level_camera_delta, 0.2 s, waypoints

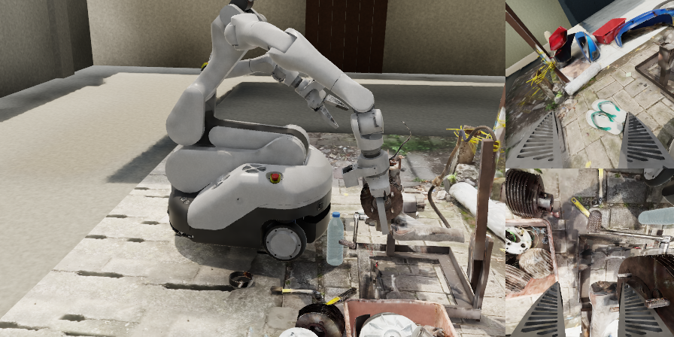R 404 711 1479, 26 96 13, 11 -16 98, 103. L 393 591 2282, 79 60 -13, -45 41 -79, 119. Base. Camera 1056, 0 34 94, 100 0 0

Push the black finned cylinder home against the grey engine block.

R505495513503500499502 L500500500500500500501 B500500500
